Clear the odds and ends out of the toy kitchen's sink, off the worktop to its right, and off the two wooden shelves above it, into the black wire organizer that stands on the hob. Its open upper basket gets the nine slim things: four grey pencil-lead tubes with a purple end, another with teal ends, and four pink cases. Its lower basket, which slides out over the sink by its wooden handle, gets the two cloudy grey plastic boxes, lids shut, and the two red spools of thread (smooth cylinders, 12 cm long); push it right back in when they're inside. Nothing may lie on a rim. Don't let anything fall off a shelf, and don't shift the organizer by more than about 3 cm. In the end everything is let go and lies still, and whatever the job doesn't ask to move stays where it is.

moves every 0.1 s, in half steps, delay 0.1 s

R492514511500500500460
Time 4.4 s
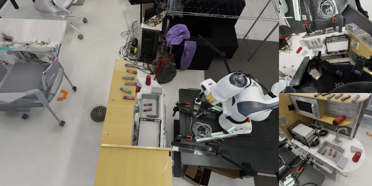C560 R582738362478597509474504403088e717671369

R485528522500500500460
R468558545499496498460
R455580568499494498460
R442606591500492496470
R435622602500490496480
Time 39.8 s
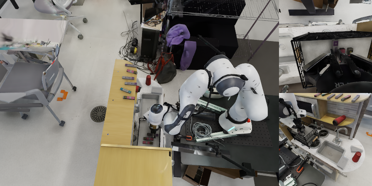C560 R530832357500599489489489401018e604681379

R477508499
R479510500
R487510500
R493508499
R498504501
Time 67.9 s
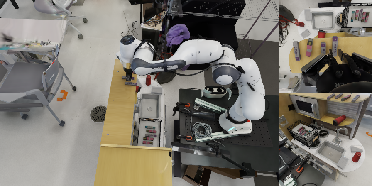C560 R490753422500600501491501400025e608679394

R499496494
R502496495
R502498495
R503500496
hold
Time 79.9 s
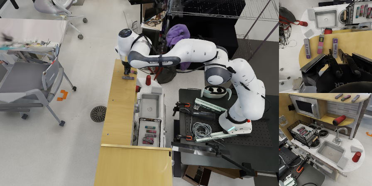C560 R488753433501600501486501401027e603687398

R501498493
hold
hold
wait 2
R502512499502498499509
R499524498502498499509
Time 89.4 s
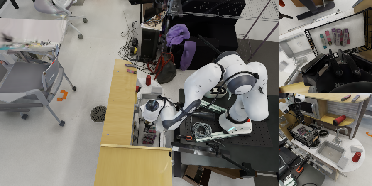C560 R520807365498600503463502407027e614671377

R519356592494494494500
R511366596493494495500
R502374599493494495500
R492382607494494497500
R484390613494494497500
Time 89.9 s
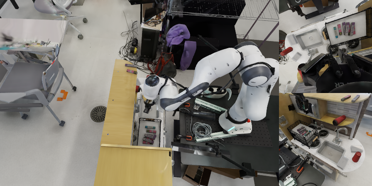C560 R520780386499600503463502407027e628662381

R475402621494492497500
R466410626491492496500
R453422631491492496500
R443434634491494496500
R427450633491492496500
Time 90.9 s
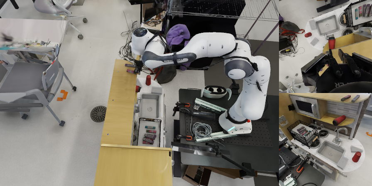C560 R504749437500600505464504407027e619670395

R429522554488492500500
R447536533488492500500
R465534515489492501500
R477524504491494500500
R486512499491494500500
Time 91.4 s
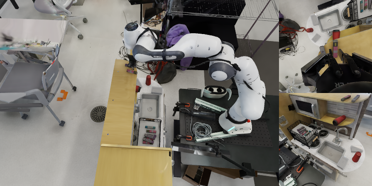C560 R496751446500600504464504407027e608682401

R491506496491494500500
R493506495491494500500
R493510495491494500500
R494510497491494500500
R496510500494496501500
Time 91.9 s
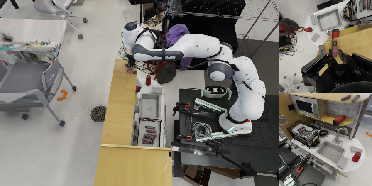C560 R494752446500600502466502406027e607684401

R496506502
hold
hold
R500496496
R502496495
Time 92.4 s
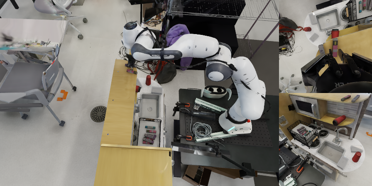C560 R493753446500600500467500406027e606685402

R503498496
R504500498
R504500500
R504500500
R504500500
R504500500
R504500500
R503512496501500497508
R501524493501498497508
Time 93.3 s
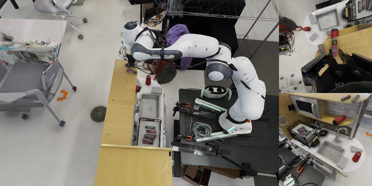C560 R493753446499600499467499406027e606685402

R501538493502498499506
R497548495
R494546501
R493540504
R491526505
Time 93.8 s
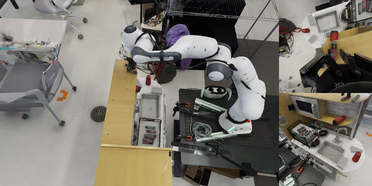C560 R494759444502600498468499405035e606685402

R489516506
R489508506
R489506508
R489506508
R490506508
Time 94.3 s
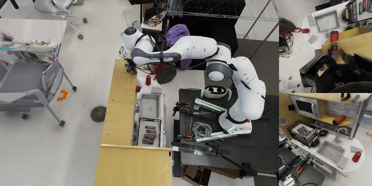C560 R494761444501600498468499405035e606685402

R492506507
R496504505
R497502504
hold
hold
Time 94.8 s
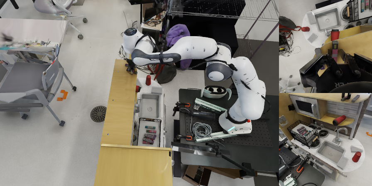C560 R493762445500600500468500405035e606685402

hold
hold
R500498500500500500465
R500498500500500500465
R501498502500500500468
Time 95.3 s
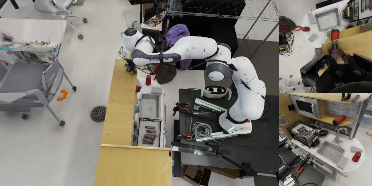C560 R493762445500600500468500405027e606685402

R501498502500500500478
R501498502500500500484
R501498502500500500484
R501498502500500500484
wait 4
R503480496
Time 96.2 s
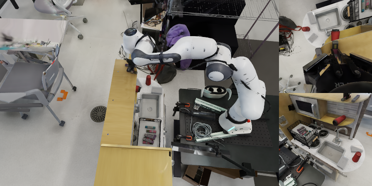C560 R493762445500600500468500405017e606685402

R503460494
R529452470
R557450446
R592464406
R620478378
R628498350
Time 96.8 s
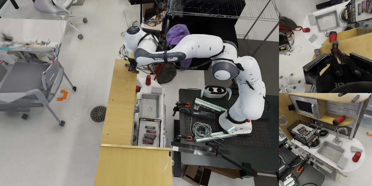C560 R498755439499600501469501405017e612678398

R630514333
R619532326497504499490
R609548324
R591568329
R576584338
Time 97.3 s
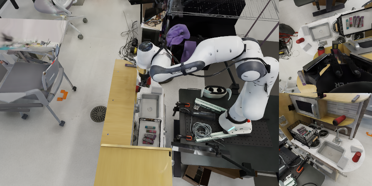C560 R515758411501600501469501405017e628663387

R560602351496504502490
R547612361496506502490
R534624374498506501490
R525632384
R515646398
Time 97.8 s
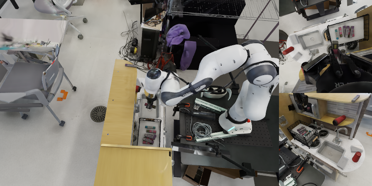C560 R524777384501600500467500406017e631661381

R507656408
R502664419500504500490
R496668425
R493658433
R491648441
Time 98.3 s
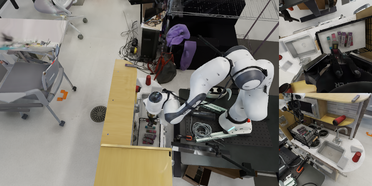C560 R527803369500600501466501406017e620666379

R489626458
R484606470
R481580483
R481564490
R483540493
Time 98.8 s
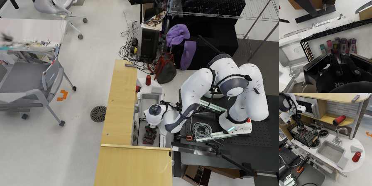C560 R528827362501600500465500406017e607678377

R483522493
R485510492
R487504493
R489504492
R492506493
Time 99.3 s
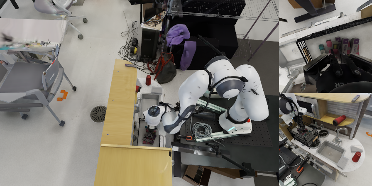C560 R526830362501600500465500406017e604681377

R494506494
R497506495
R499504498
hold
hold
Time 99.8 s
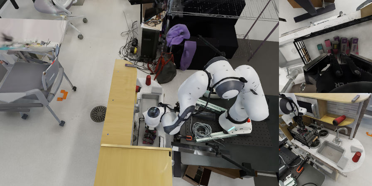C560 R525831361500600500465500406017e604682376

hold
hold
R501498502500500500514
R501498502500500500510
R501486502500500500510
R501474502
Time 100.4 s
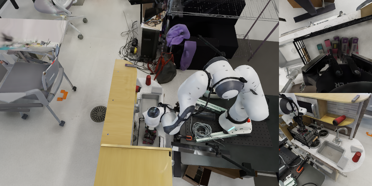C560 R525831361500600500465500406025e604681377

R501444511
R503416521
R504384545499498498500
R508364564499496498500
R512350580497492499500
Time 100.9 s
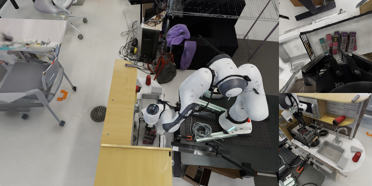C560 R522821365499600502464501407026e608677378

R517348586497490499500
R519350590495488498500
R520356591495486498500
R517364593495486498500
R510370597496486500500
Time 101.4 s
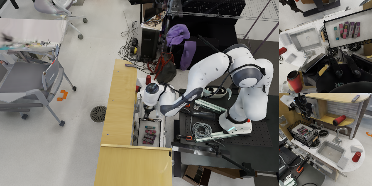C560 R519795384497600503467502405026e621666382

R502376599496486500500
R495382603494486501500
R487390610494486501500
R478396614494486501500
R469404619494486501500
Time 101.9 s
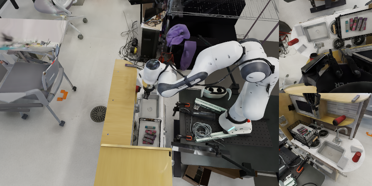C560 R518775404495600504472502404026e630661385

R461410621494486501500
R451422623494486501500
R437432623493484499500
R425448625491484500500
R414458627491484500500
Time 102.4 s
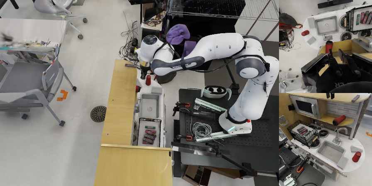C560 R511755432493600505477504403026e628664392

R408472619492484502500
R403482610492486502500
R410496590490488503500
R418506575490490503500
R436518549490490503500
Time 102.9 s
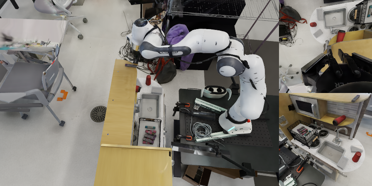C560 R499749454492600505481504402026e615676402

R450526530492490502500
R466520512492492502500
R478510501492492502500
R486502496492492502500
R491496491492492502500
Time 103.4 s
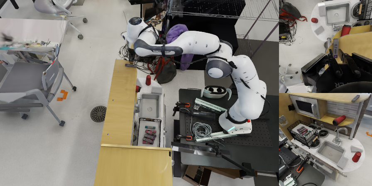C560 R493753460492600505482503402026e608685406

R492496490492492502500
R492498490492492502500
R494500494494494501500
R496504497
hold
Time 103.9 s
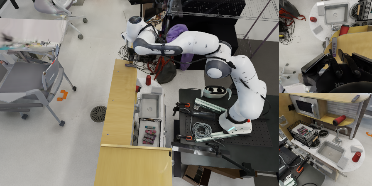C560 R492752459491600502485501401026e607686407

hold
hold
hold
hold
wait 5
R500510496500502500510
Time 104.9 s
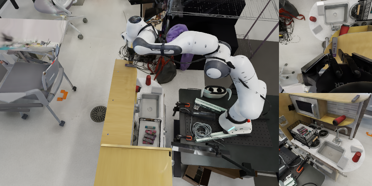C560 R491753459491600501486500401026e607687407

R499522494500504500510
R496538493500504500508
R494550494
R491550496
R489544497
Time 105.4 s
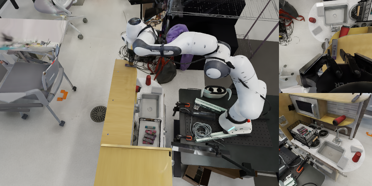C560 R492757459493600500486499401037e606688407

R489528497502504504500
R490516499502504504500
R490508499502504504500
R490506499503504505500
R490504499503504505500
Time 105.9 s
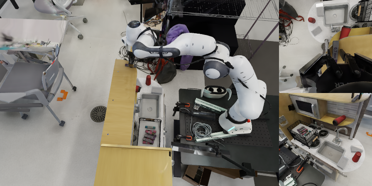C560 R492761459493600500486499401037e606689408

R490506499502504504500
R495504496
R498502496
hold
hold
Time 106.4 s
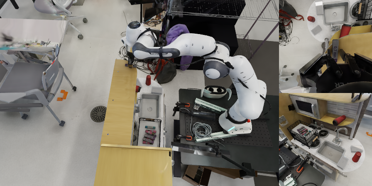C560 R491761459492600500484499401037e606689408

hold
R503498501
R503498501
R503498501
R503498501
R503498501
R503498501
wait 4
R503500501502500499464
R501500502502500499464
R501500502502500499467
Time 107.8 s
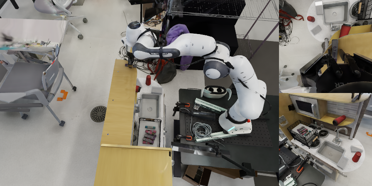C560 R491761458492600500484499401034e606688407

R501500502502500499476
R502500504502500499483
R502500504500502500483
R501500502500502500483
hold
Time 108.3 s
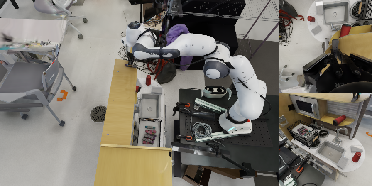C560 R491761458492600501484500401017e606688407

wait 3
R502482499
R504462495
R527452474
R551448452
R587460416
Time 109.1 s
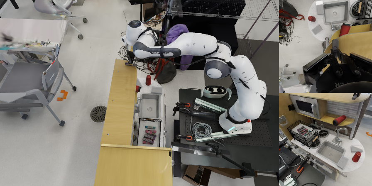C560 R491758458491600502483500401017e607687407

R610470388
R620488364498502501490
R622502347498506501490
R613518336498508501490
R604528332496508502490
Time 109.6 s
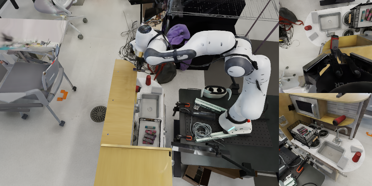C560 R507753439493600502481501402017e623668396

R588544336497508504490
R575558341500510504490
R557574350500510504490
R545586357500510504490
R529600370500508504490
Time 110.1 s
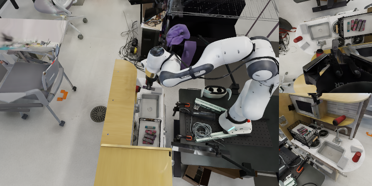C560 R522764409493600502475500403017e636658385

R518608379502508504490
R509616391501508502490
R500626395501508502490
R489636406499508503490
R483646411499510503490
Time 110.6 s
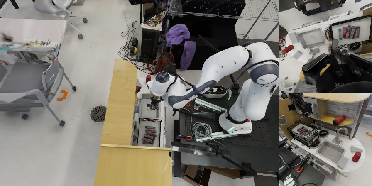C560 R528785387493600503469501405017e634659381

R478652418499508503490
R475656425498506501490
R474648435
R472638445
R466618459
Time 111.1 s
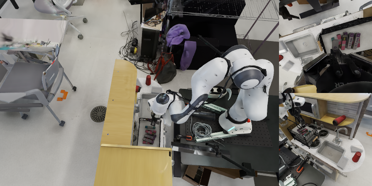C560 R531812373493600503465501406018e619668380

R461600471
R461578483
R460562490
R463540495
R465524494
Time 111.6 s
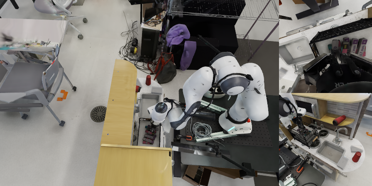C560 R530828369494600503465501406018e608676378

R468514495
R469508494
R471508493
R473508492
R477510495
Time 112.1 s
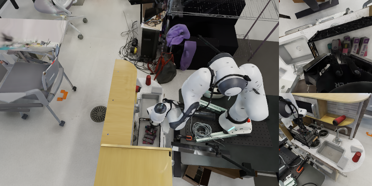C560 R529829369493600503465500406018e607678378

R484510495
R492506498
hold
hold
R503496501
